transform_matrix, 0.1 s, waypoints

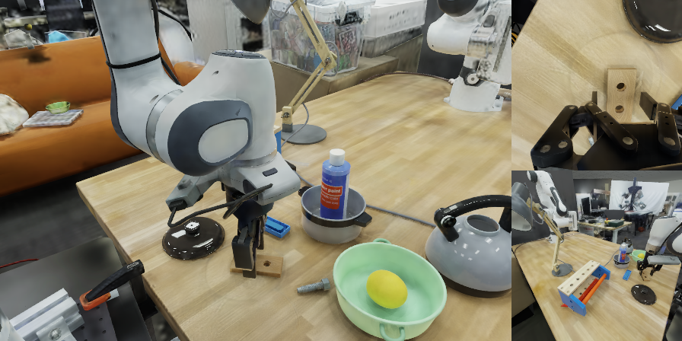R 381 56 22, 0 1 -100, 69 73 0, 64. Camera 169 -337 451, 43 75 -49, 85 -52 -5
matrix: -0.726 0.687 0.002 0.381 0.687 0.726 0.005 0.056 0.003 0.005 -1.000 0.022; gripper: 0.064

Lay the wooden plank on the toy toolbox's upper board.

matrix: -0.731 0.683 0.003 0.388 0.683 0.731 0.002 0.057 -0.001 0.003 -1.000 0.012
